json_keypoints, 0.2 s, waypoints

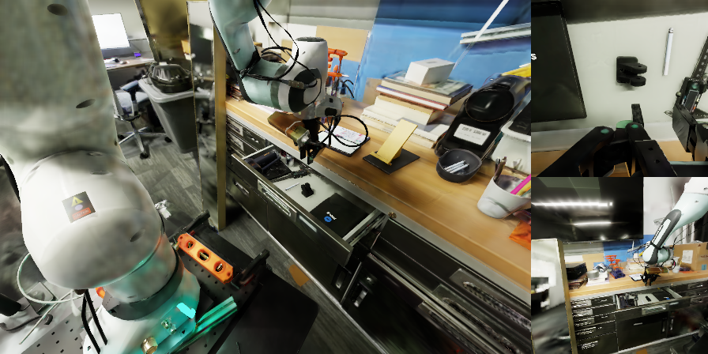R 527 -32 8, 11 -1 -99, 32 95 2, 28. Camera -12 -297 429, 59 48 -65, 62 -79 -3
{"arm": {"points": [514.2, -30.5, 127.5, 519.9, -54.7, 7.7, 535.1, -9.3, 8.8]}}

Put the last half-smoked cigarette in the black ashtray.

{"arm": {"points": [523.8, 13.5, 69.2, 515.7, -9.3, -50.8, 532.4, 36.5, -50.7]}}
